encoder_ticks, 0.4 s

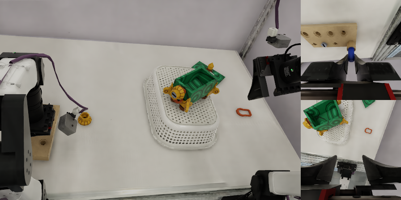R joints -5 61 80 -74 -9 -12, 219 -300 267, 56 10 -82, 18 -98 0, 91. L joints 1 76 54 -68 -1 96, 209 349 90, -1 1 -100, -100 9 1, 21. Camera -249 190 731, 66 -24 -71, -15 -97 19
1992,2746,2956,1208,1946,1911,91,2065,2916,2663,1274,2034,3146,21

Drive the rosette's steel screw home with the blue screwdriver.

1992,2746,2956,1208,1946,1911,91,2065,2918,2641,1300,2034,3146,0
